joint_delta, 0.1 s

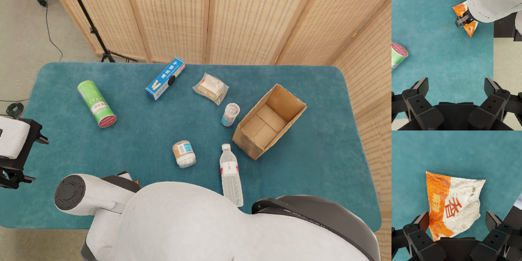R joints 34 29 29 -125 -27 147 95, 246 246 41, 1 -1 -100, -85 -53 0, 85. L joints 9 -39 13 -152 10 113 60, 310 391 296, -2 1 -100, -100 -1 2, 85. Camera 228 -4 817, 36 4 -93, 11 -99 0

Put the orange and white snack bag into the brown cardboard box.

R508521489507489514507500
